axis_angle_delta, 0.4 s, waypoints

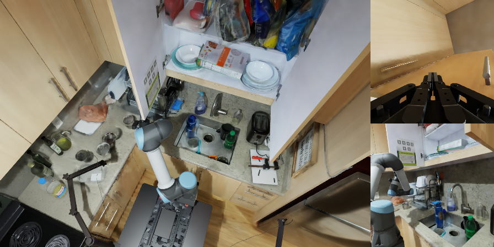R 320 407 725, 49 12 86, -85 -17 50, 1. Camera -444 -110 1876, 52 15 -84, 28 -96 0

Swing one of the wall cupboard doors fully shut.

position: -1.7 -2.9 4.0; rotation: 0.51 -0.83 0.21 3.0; gripper: 0.0
